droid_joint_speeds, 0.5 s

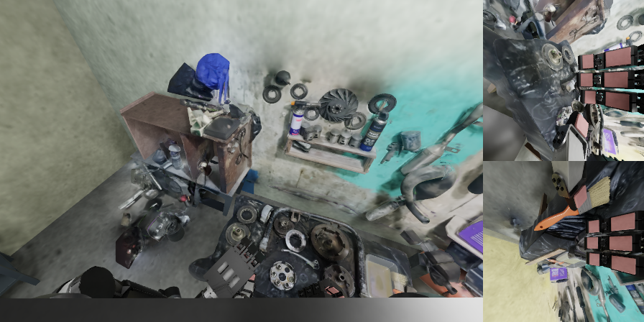R joints 66 -89 -119 -62 41 -51 -88, 216 -301 49, 40 16 -90, 71 -68 19, 50, tips -27 91 162, -29 140 167, -35 165 146, -31 183 119. L joints 53 96 56 -44 78 92 -147, 348 -50 131, -10 -95 -30, -98 14 -14, 28, tips -21 -99 156, -31 -130 148, -41 -145 121, -39 -162 93. Torso joints 25. Base. Camera 108 -2 927, 71 0 -71, 0 -100 0

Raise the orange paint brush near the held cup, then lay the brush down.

[0.02, 0.00, 0.00, 0.03, 0.00, -0.01, 0.01, 0.58, 0.000, 0.000, 0.000, 0.000, 0.000, 0.000, 0.000, 0.000, 0.000, 0.000, 0.000, 0.000, 0.02, 0.00, -0.02, 0.03, -0.01, 0.04, -0.09, 0.78, 0.000, 0.000, 0.000, 0.000, 0.000, 0.000, 0.000, 0.000, 0.000, 0.000, 0.000, 0.000, 0.000, 0.000, 0.000, 0.000]
